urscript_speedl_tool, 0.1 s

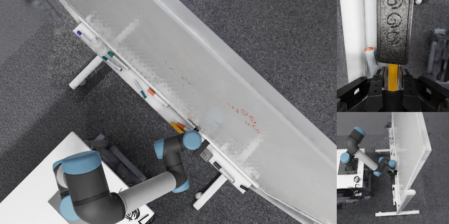R 93 1453 -32, 0 100 0, -67 0 -75, 25. Camera 1471, 0 100 7, 100 0 0

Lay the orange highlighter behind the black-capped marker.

speedl(in_tool([-0.001, 0.004, -0.002, 0.00, 0.00, 0.00]), a=5)
rq_move(254)
